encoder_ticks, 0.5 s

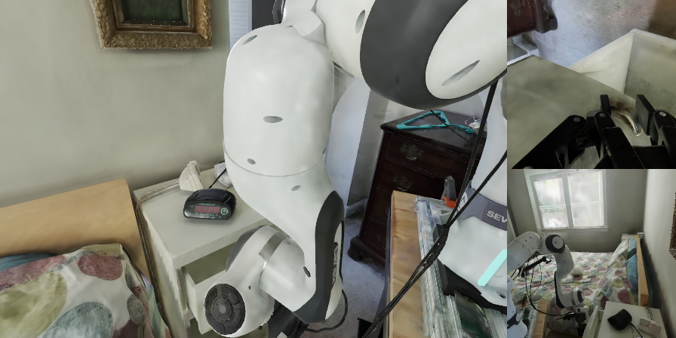R joints 49 67 -18 -119 -38 150 98, 363 38 38, 0 -71 -70, 36 65 -66, 32. Camera 211 499 633, 39 -81 -44, -90 -44 0
2602,2815,1845,689,1613,3750,3162,32

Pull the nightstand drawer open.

2670,2775,1896,607,1639,3768,3250,5
